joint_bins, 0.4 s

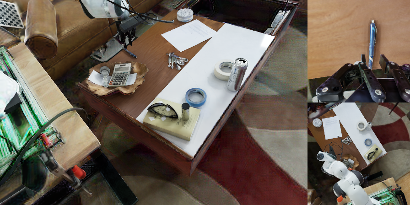R joints 11 85 17 -69 -34 150 -50, 586 284 53, -1 0 -100, -100 -3 1, 34. Camera 153 -582 725, 32 52 -79, 77 -63 -10

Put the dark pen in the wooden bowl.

126 132 128 131 127 130 123 98
